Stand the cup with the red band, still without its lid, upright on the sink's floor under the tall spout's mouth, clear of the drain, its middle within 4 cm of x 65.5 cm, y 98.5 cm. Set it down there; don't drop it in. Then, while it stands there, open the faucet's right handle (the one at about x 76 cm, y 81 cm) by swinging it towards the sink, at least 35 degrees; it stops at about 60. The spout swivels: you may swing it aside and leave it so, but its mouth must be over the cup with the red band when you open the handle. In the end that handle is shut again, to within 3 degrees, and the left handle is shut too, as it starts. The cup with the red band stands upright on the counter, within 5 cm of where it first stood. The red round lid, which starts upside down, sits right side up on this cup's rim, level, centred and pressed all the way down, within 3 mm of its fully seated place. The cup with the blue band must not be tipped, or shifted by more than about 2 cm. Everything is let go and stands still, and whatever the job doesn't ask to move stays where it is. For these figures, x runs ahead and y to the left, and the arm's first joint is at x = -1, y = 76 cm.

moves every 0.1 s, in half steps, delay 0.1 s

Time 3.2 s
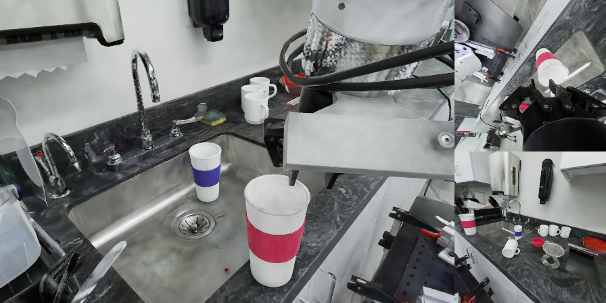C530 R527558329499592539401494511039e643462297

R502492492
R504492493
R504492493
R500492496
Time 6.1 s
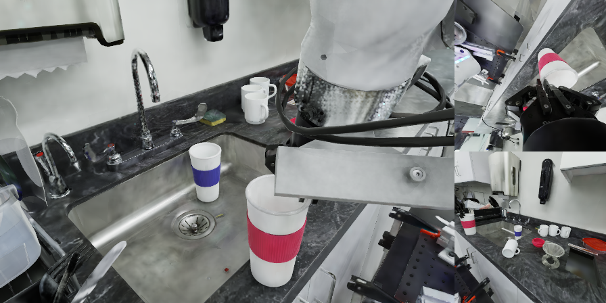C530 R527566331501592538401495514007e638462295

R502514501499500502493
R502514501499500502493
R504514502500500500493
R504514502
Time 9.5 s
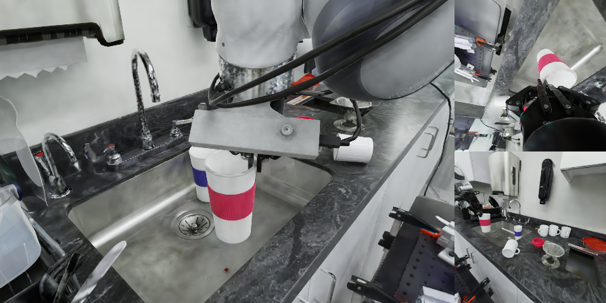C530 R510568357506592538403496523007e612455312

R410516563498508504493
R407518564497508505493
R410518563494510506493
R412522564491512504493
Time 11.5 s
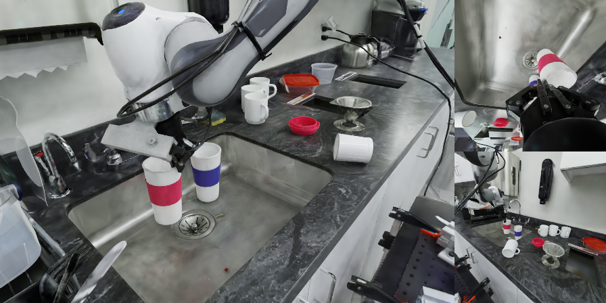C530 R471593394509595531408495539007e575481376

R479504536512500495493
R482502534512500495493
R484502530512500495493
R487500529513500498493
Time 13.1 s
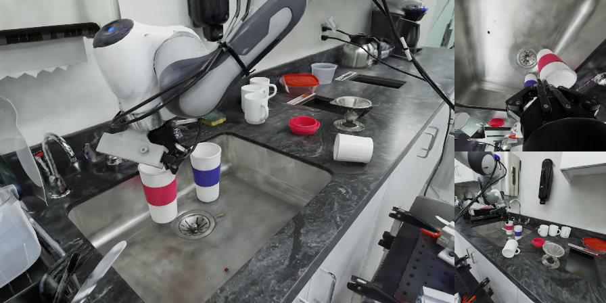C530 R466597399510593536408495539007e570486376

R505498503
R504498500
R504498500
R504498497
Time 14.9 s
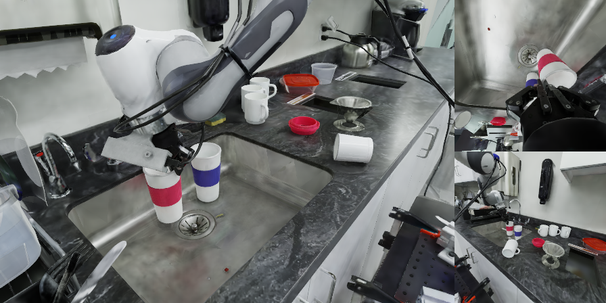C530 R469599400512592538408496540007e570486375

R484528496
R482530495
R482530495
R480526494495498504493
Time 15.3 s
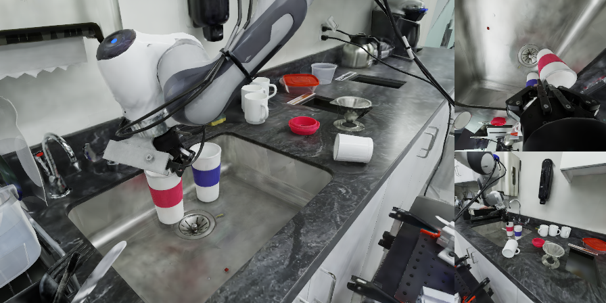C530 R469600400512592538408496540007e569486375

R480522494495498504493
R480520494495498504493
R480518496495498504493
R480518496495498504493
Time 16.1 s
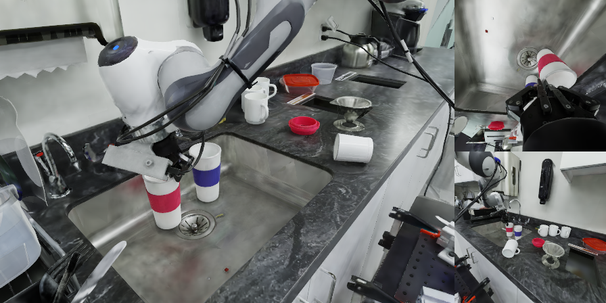C530 R468603400510592537408495539007e568488376

hold
hold
hold
hold
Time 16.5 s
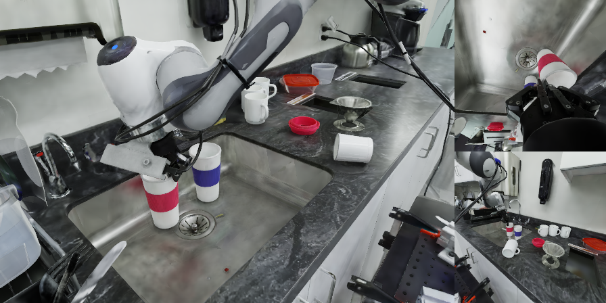C530 R467603400510593536408494539007e568489376

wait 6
R503500499500500500533
R503500499500500500533
R503500499500500500532
R504502500501500498524
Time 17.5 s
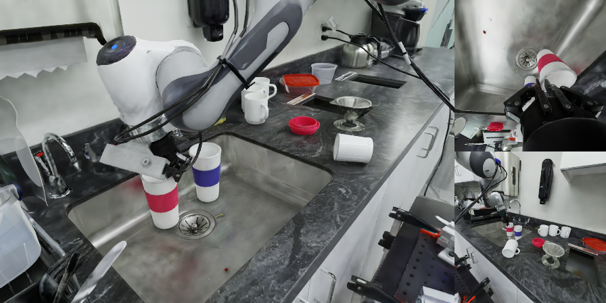C530 R466603400510593536408494539025e568489376

R504502500501500498515
R504502500501500498506
R504502500
R504502500
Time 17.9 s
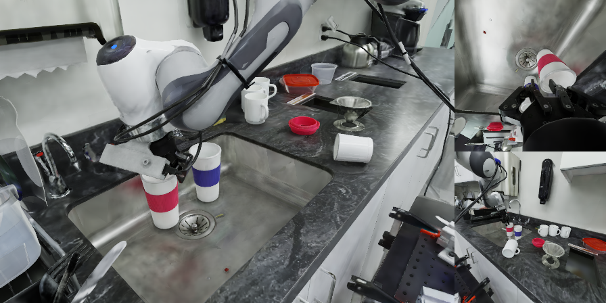C530 R467603399510593536408495539040e568489376

R504502500
R504502500
R504502500
R504502500
hold
R500466487
R498430474499502502500
R526418477494508508500
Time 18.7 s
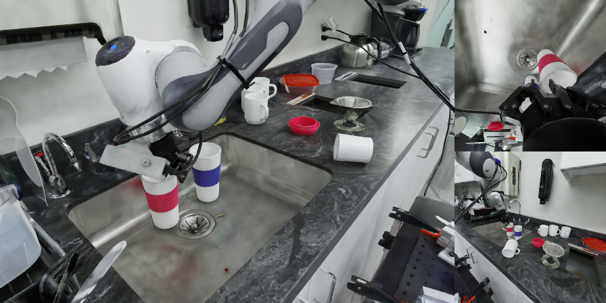C530 R466601399510592537408494539040e569487376

R554416483488516514500
R575432495485518515500
R591446508483524520500
R597456513480528525500
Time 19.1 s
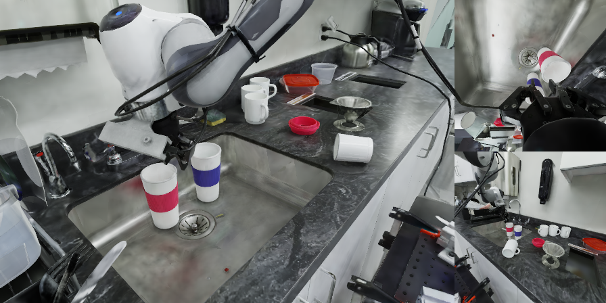C530 R472590398507594532411492545040e577479374

R588464508482526525500
R585460518481530526500
R581456523480532530500
R563462518484526526500
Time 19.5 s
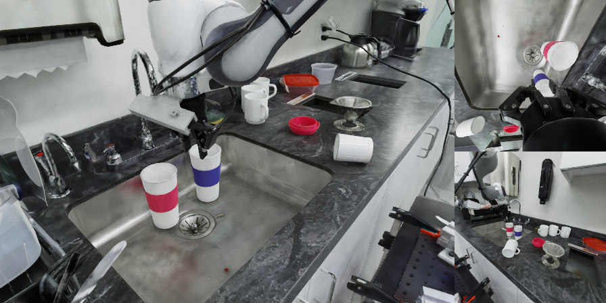C530 R483586403500598522419487557040e589470373

R557460533484526526500
R550458542481528528500
R533464531485522524500
R527464548484524526500
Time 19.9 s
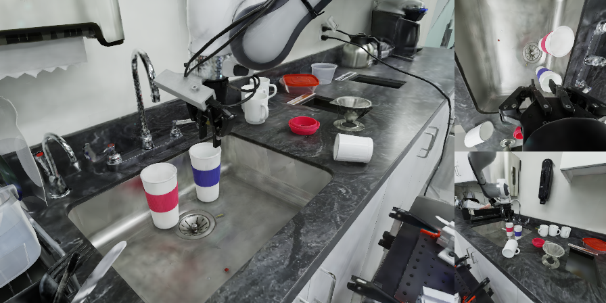C530 R491581410491599514429484568040e598464371

R517464557483526527500
R510468546485522524500
R502468560484524526500
R495468565483526527500
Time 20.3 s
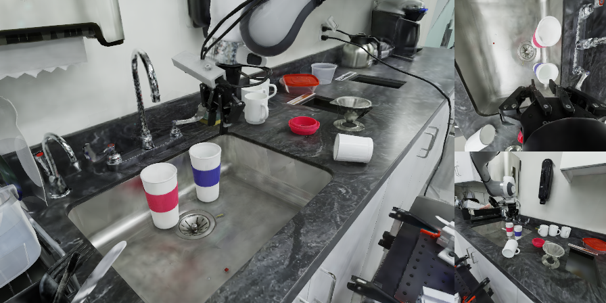C530 R494578419483598509439483577040e603463372

R488470561483522527500
R476470571482522529500
R466472577481524531500
R459474578480524530500
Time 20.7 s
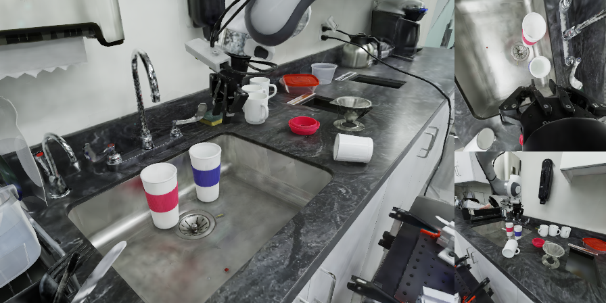C530 R495575430475597505450482584040e606464375

R452476586479524532500
R449478593479524532500
R447480592479524532500
R455484571484518526500
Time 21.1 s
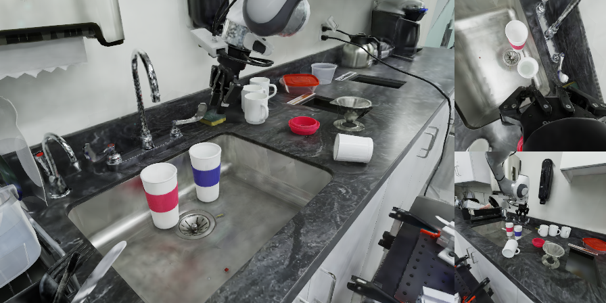C530 R492573441465594501461484591040e608469382

R456486562485516524500
R458486554487516520500
R458484553487514520500
R460486549491514518500
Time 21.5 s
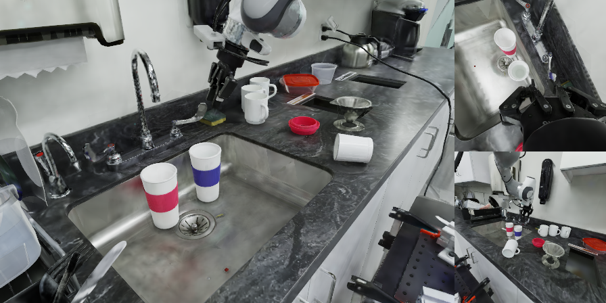C530 R488572449458591499468487594040e609474389

R466488543492512516500
R469488538493512514500
R471488534493510514500
R473486533493510514500
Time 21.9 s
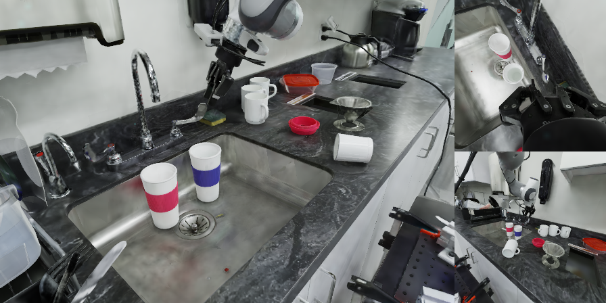C530 R486572453455589498471488595040e608477391

R474486532493510512500
R476488533493510512500
R477488526494508511500
R480488521494508511500
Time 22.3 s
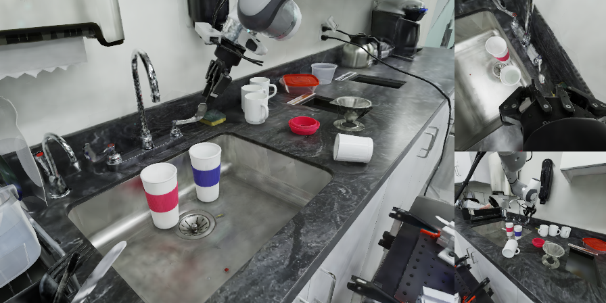C530 R485572456453588497474489596040e608479393

R482490517495506509500
R484490517496506507500
R485488515496506507500
R486488513496506507500
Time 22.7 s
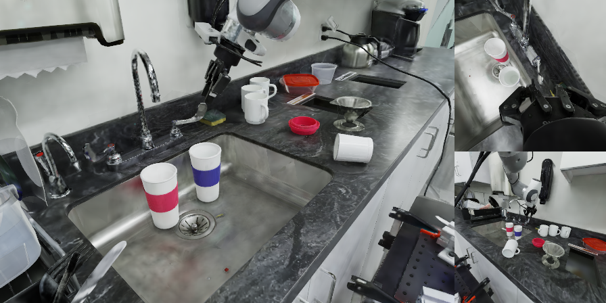C530 R484572456451587497475489596040e608479393

R489490512497504505500
R493494510
R494498506
hold
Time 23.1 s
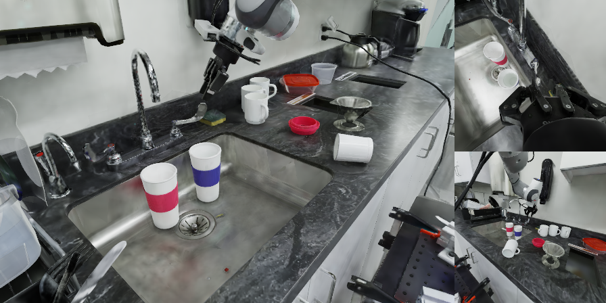C530 R483570458450586497477490597040e607480394

hold
hold
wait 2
R495526497
R487552495
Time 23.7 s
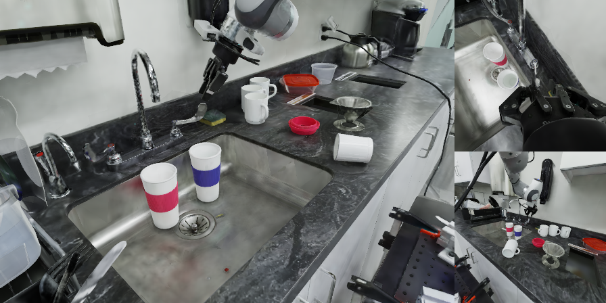C530 R483571458450586497477490597040e606481394

R483566493
R481568492
R487552495
R491536500
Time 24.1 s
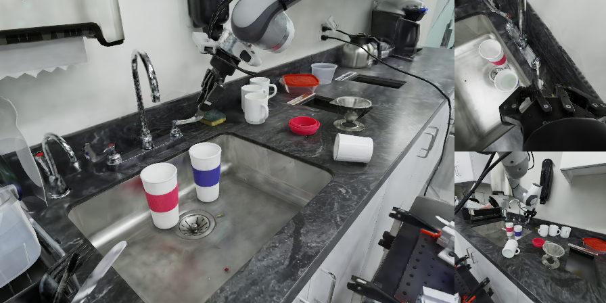C530 R480581456449586496477491597039e604484396

R496518503502500501460
R498506504503500499460
R500502504503500499462
R501500503503500499472
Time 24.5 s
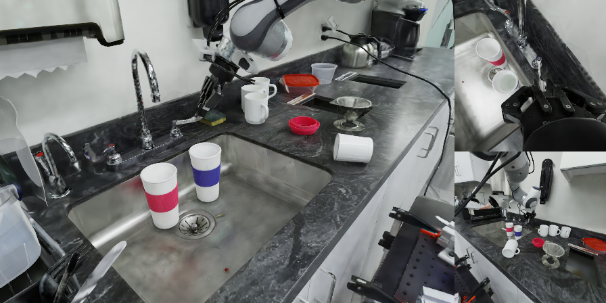C530 R480583456449586496477491597019e603485397

R501500503503500499481
R502502501503500499490
R502502501503500499491
R502502501503500499491
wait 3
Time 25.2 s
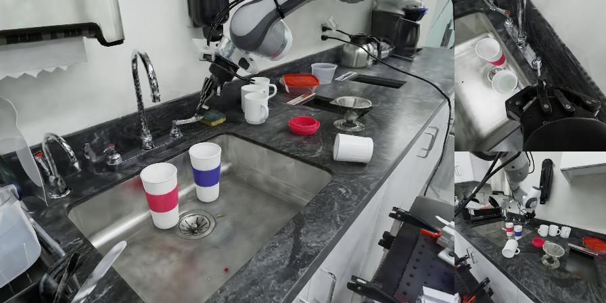C530 R479582457449586497477490597009e603485397

hold
R503502490498514499491
R505502482494528499491
R506502472489540499491
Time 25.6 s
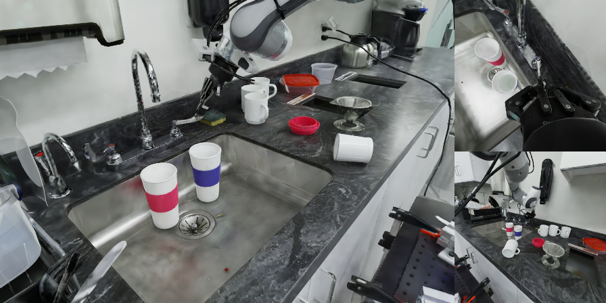C530 R480582456449586498481491598009e603484396

R505502464488546498491
R504502459485552499491
R502502458482554500491
R498502456481554501491
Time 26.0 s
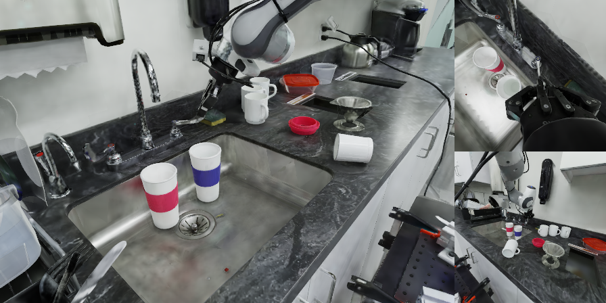C530 R480582452450587505501495600008e600480391

R496502457480554503492
R497502467484542505493
R495502470484540505493
R494502472484538505493
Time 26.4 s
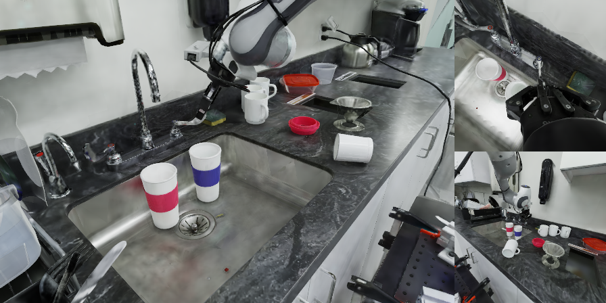C530 R480582447451587511523501597006e596475384

R493502474484538505494e462478453
R493502476486536506494e459478449
R491502475486536506494
R491502475486536506494
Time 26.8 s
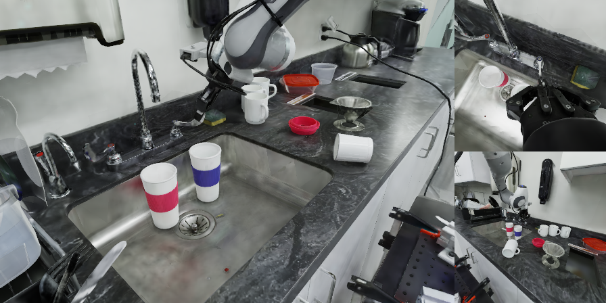C530 R479582445452586515535504594006e592472380

R490502476486532506494
R492502480486524504494e477492470
R494502486488518505494e483494477
R496502486488514505494
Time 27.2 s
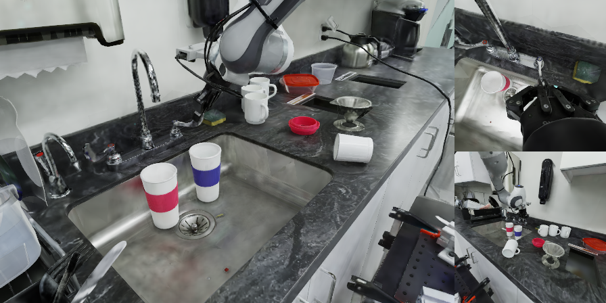C530 R478582444453586518544506590006e589471376

R497502489489510503494
R497502489489508503494
R498502492491508504494
R498502492491508504494
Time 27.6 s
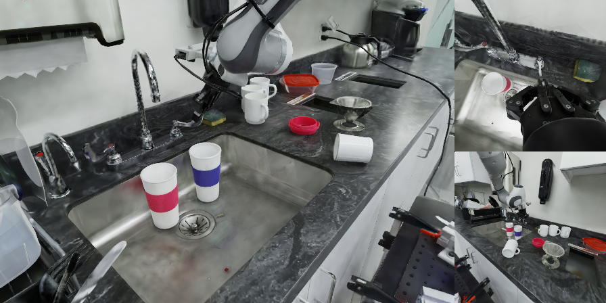C530 R478582443453586518545506589006e588471374

R498502492491508504494
R498502492491508504494
R498502492492506502493
R498502492492506502493
R498502492492506502493
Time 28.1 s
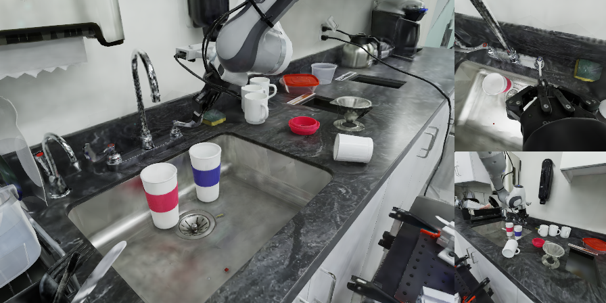C530 R478582443452586517546507589006e588471374

R498502492493506501493
R498502492493504501493
R498502492495504502493
R498502492495504502493
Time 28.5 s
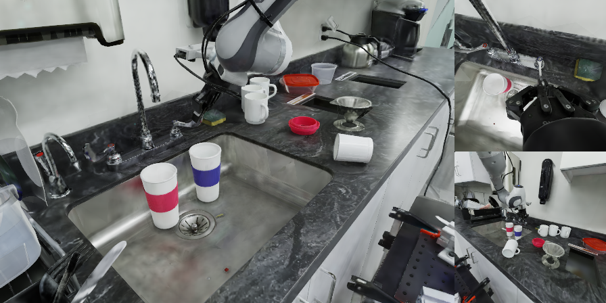C530 R478582443452586517546508588006e588471374

R498502492495504502493
R503502504498488499493
R507502513502474496493
R511502522506460497493
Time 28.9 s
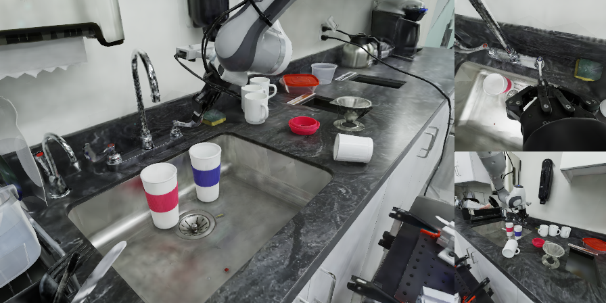C530 R478582444452586517543507590006e589471375

R512502529507452495493
R510502532507448495494
R509502534508446493494
R507502538510444494494e522526543
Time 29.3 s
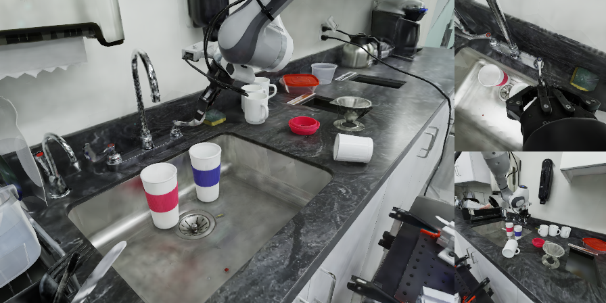C530 R480582447450586510523501597006e592473380

R506502540514444496494
R504502540513446498494
R501502537512450499493
R499502536512454499493
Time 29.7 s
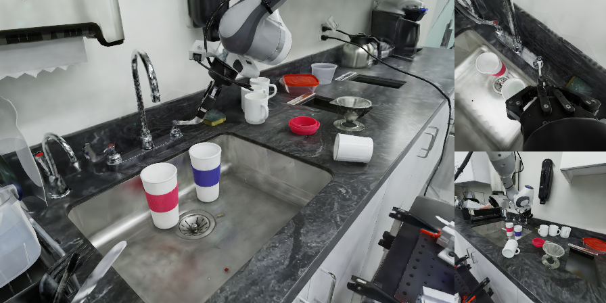C530 R480582452450586503500497600007e594476385

R498502533512458499493
R497502532512460499493
R497502532511460501493
R496502529511464501492
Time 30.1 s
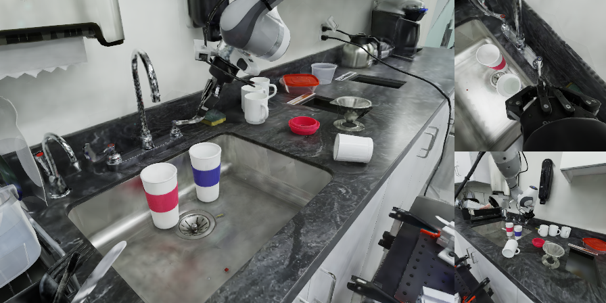C530 R480582455449586498485493599008e595479388

R497502523509472500492
R497502519507480499492
R499502515507484499492
R500502513507488499492
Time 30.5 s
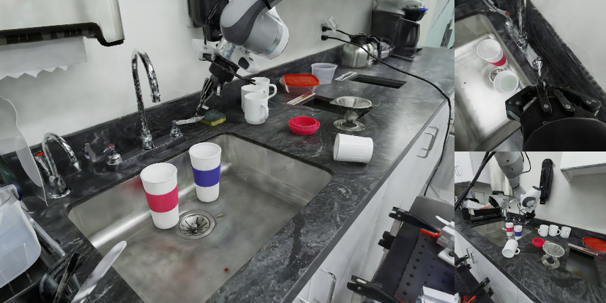C530 R480582456449586495478492597008e596481391

R498502512507488499491
R498502512504488500491
R499502511504490500491
R500502509503494499491
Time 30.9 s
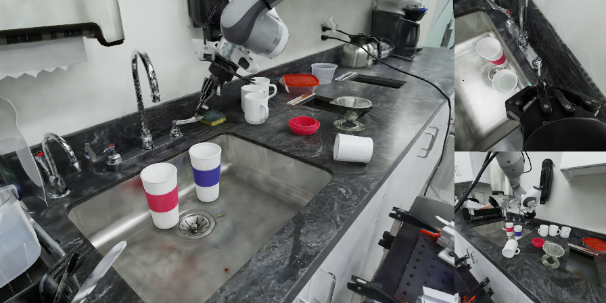C530 R479583456450586495474491596009e596481391

R500502509
R500502509
R500502509
R500502509
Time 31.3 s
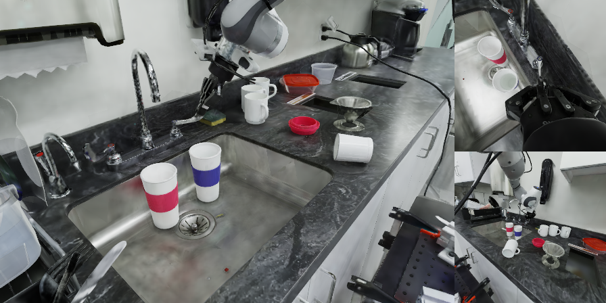C530 R479583456450586494473491596009e596482392

R500502509
R500502509
R500502509
R500502509
R500502509
R500502509502500501531
R500502509502500501531
R500502509502500501531
R501502503500502500522
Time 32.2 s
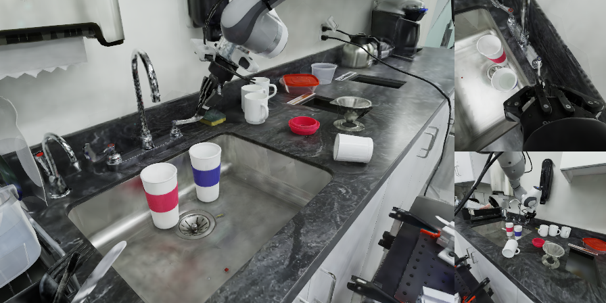C530 R479583458450586495471489595026e596482392

R503500499498504499514
R504496497498504499505
R504496497
R505496496
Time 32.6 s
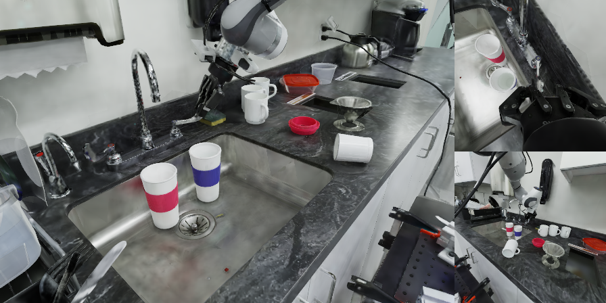C530 R479583458449586495472489595040e596483393

R505496496
R505496496
R505496496
R503496495
R503496495
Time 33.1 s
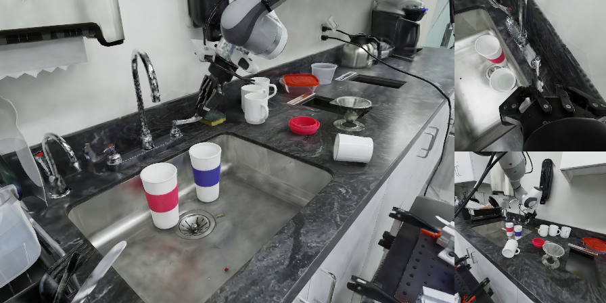C530 R479583458449586495473490596040e596483392

R518462491
R532426487
R546430461504492493500
R561448433507486486500
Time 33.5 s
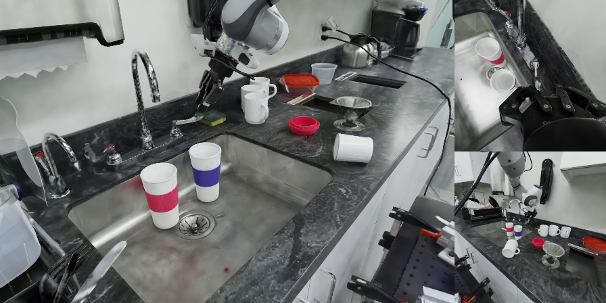C530 R481575458449586497473487595040e598478389

R560474421507484483500
R559498409511478479500
R560510405512476477500
R560516405515474476500
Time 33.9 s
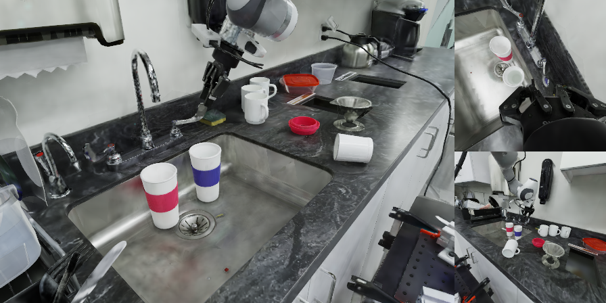C530 R486573447456590497466486593040e600471381

R556518403519472474500
R549518404521470473500
R542514412520472475500
R533514411522472475500
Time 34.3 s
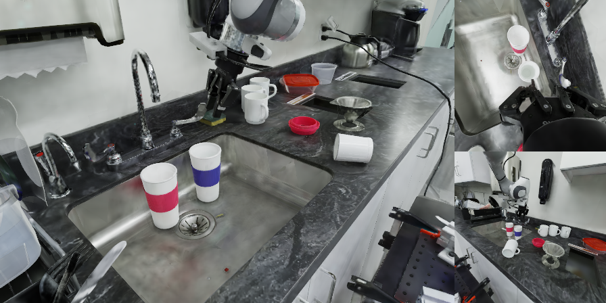C530 R491576433467594499453484587040e600465373

R529516411523472474500
R524514425522476475500
R513516423522476475500
R506518424523474474500
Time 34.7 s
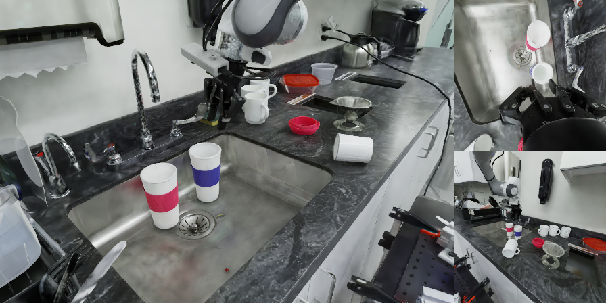C530 R493579418478597506439482577040e598461365

R503516438519478476500
R493520437520476475500
R483522439522474471500
R484518453518478475500
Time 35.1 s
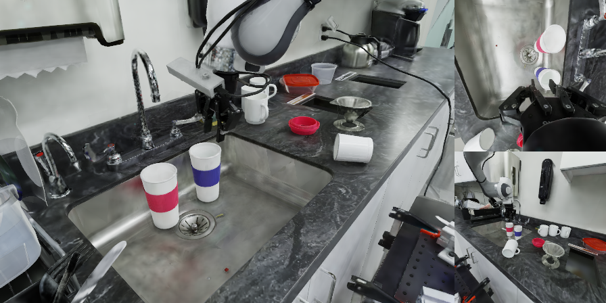C530 R491581408487598513430482569040e595461361

R466522457518476475500
R449526464519474474500
R450528476515478476500
R432538480515478476500e422550527
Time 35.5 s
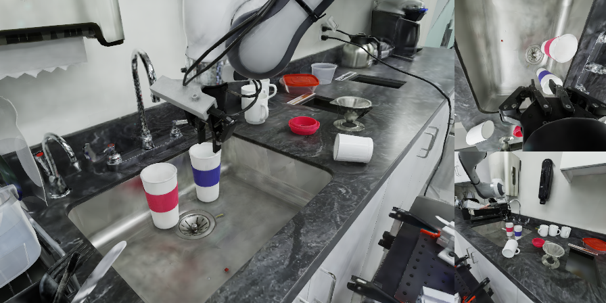C530 R487583400496598522421484559040e590462359

R422542488515476476500e413560528
R420542494515476476500
R420542496512480477500
R428540503510484481500
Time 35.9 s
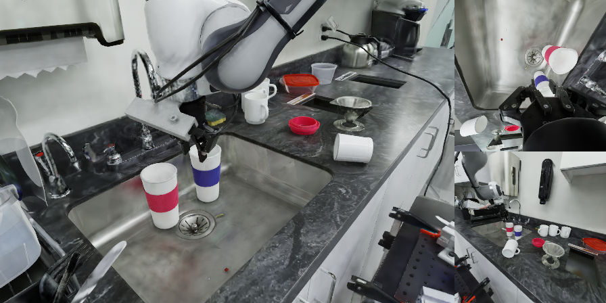C530 R479587395503596529414488549040e581467361

R438536510508486484500
R447532515507488486500
R456528515507490488500
R461524513507490488500
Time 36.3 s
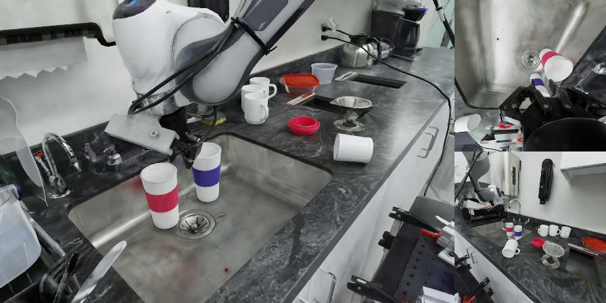C530 R472590395506594532411491545040e574473362

R465522511506490489500
R468520510506490489500
R470520509506490489500
R474520511504490488500
